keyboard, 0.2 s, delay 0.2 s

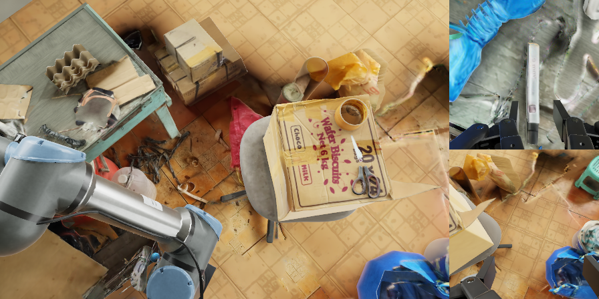R 584 749 -84, 20 88 44, 90 1 -43, 87. L -685 1248 254, 0 100 0, 32 0 95, 37. Camera 1297, 0 97 22, 100 0 0

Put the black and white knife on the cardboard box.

L> f11 x1
